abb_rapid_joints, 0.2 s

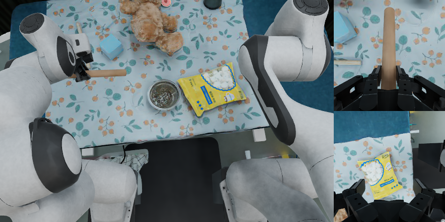R joints 0 -42 -1 -153 1 113 45, 332 -249 313, 2 2 -100, -100 2 -2, 85. L joints -6 -15 22 -153 -3 139 47, 394 336 175, 3 -13 -99, -96 -27 1, 26. Camera -49 29 1126, 30 1 -96, -1 -100 -1
T_ROB_R: MoveAbsJ [-0.1,-41.6,-0.5,-153.2,0.7,112.7,45.4], vmax, fine, tool0;
T_ROB_R: g_MoveTo 84.9;
T_ROB_L: MoveAbsJ [-5.7,-15.3,21.5,-153.4,-3.3,139.0,47.0], vmax, fine, tool0;
T_ROB_L: g_MoveTo 25.7;

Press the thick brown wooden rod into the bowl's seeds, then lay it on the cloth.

T_ROB_L: MoveAbsJ [-8.4,-10.4,28.2,-150.6,-14.2,138.9,63.0], vmax, fine, tool0;
T_ROB_L: g_MoveTo 0.2;
